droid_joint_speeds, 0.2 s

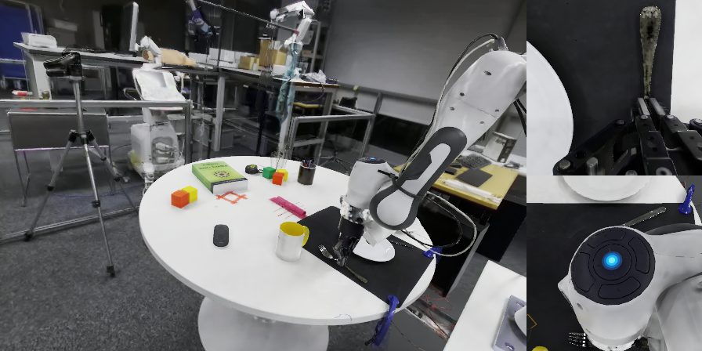R joints 21 28 -2 -135 4 163 16, 470 160 16, 0 -1 -100, 1 100 -1, 6. Camera 173 857 558, 65 -65 -38, -66 -74 13

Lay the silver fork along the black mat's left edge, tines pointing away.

[0.01, 0.00, 0.00, 0.00, 0.00, -0.01, 0.00, 0.97]
